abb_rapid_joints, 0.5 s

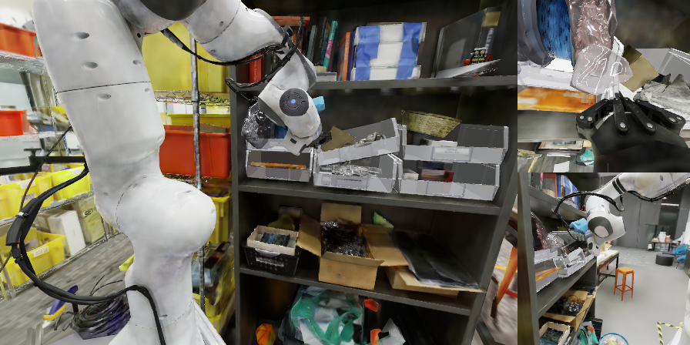R joints 13 -12 -3 -133 117 167 42, 614 91 163, 83 35 -43, 48 -85 24, 4. Camera -100 -380 289, 65 71 -27, 74 -67 1
MoveAbsJ [13.0,-12.2,-2.6,-132.9,117.3,166.9,42.0], vmax, fine, tool0;
g_MoveTo 3.9;

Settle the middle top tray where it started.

MoveAbsJ [12.9,-15.9,-7.2,-134.9,107.4,157.6,58.7], vmax, fine, tool0;
g_MoveTo 0.4;
